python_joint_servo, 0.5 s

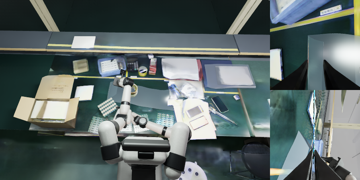R joints -8 23 -67 -103 -75 10 -5, 356 188 116, 53 81 -26, 19 18 96, 4. L joints -15 -14 -1 -81 -49 76 -14, 592 210 104, 43 39 -81, -7 -89 -46, 27. Camera -93 33 1268, 47 2 -88, 1 -100 -1
right.servo_j([-0.141, 0.402, -1.175, -1.800, -1.306, 0.169, -0.094])
right.gripper.move(0.004)
left.servo_j([-0.262, -0.247, -0.016, -1.422, -0.856, 1.320, -0.246])
left.gripper.move(0.027)

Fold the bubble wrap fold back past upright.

right.servo_j([-0.201, 0.498, -1.040, -1.694, -0.889, -0.388, 0.010])
right.gripper.move(0.000)
left.servo_j([-0.301, 0.001, -0.031, -1.598, -0.725, 1.501, -0.592])
left.gripper.move(0.021)
